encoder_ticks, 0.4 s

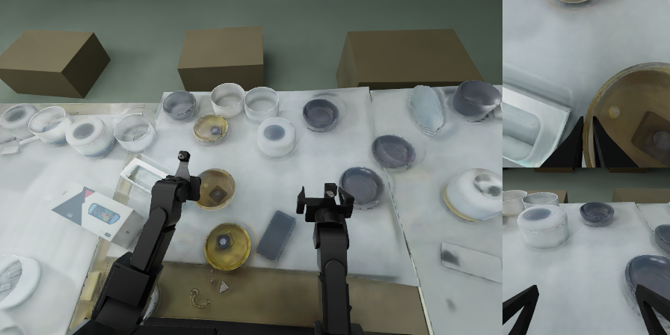R joints 2 6 -3 -113 -4 -1 42, 442 -247 124, 93 -4 -35, -4 -100 2, 99. L joints 21 -11 -21 100 11 16 -82, 485 145 89, 56 -8 -83, -13 -99 0, 9. Camera 132 -93 786, 51 7 -86, 2 -100 -7
2069,2113,2019,760,1998,2033,2528,99,2283,1926,1805,3188,2174,2232,1117,9

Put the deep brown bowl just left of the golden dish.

2069,2113,2019,760,1998,2033,2528,99,2180,1878,1829,3316,2159,2266,1089,0
